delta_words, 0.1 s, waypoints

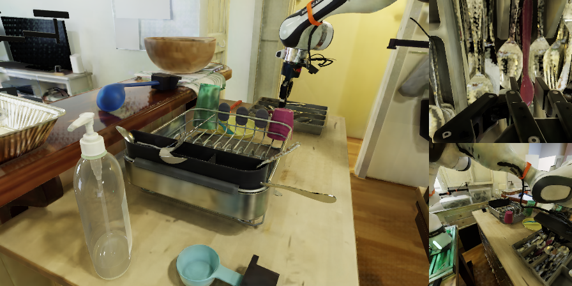R 288 318 1021, -11 99 -5, -43 -9 -90, 22. Camera 389, 1 44 90, 100 -3 0

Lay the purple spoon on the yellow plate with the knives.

R left 23 up 2 away 9 tipnear 2 ccw 1 tipleft 5 close 1
